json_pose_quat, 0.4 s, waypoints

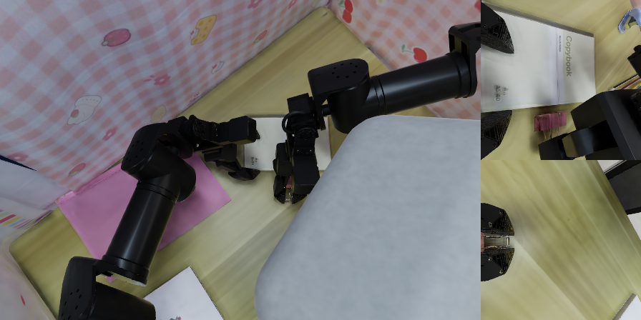R 172 -94 20, -39 34 -86, 64 77 2, 17. L 301 -114 10, -41 -50 -76, -76 65 -2, 78. Camera 167 58 886, 17 -14 -97, -64 -77 0
{"right": {"position": [0.172, -0.094, 0.020], "rotation": [0.248, -0.326, -0.907, -0.099], "gripper": 0.017}, "left": {"position": [0.301, -0.114, 0.010], "rotation": [0.311, 0.391, -0.853, 0.152], "gripper": 0.078}}

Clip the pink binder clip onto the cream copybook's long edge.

{"right": {"position": [0.187, -0.112, 0.015], "rotation": [0.242, -0.332, -0.907, -0.090], "gripper": 0.000}, "left": {"position": [0.300, -0.110, 0.005], "rotation": [0.307, 0.390, -0.854, 0.153], "gripper": 0.074}}
